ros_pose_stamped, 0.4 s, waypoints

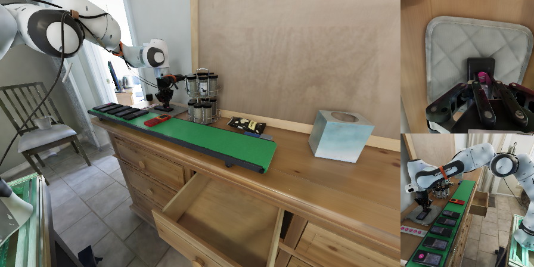R 723 216 43, 0 0 -100, -97 -25 0, 19. Camera 250 -611 335, 59 66 -47, 73 -68 -4
pose: {position: {x: 0.7230, y: 0.2164, z: 0.0431}, orientation: {x: 0.790, y: -0.613, z: -0.001, w: 0.001}}
gripper: {position: 0.0185}

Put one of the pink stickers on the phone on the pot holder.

pose: {position: {x: 0.7230, y: 0.2177, z: 0.0364}, orientation: {x: 0.789, y: -0.614, z: -0.001, w: -0.001}}
gripper: {position: 0.0003}
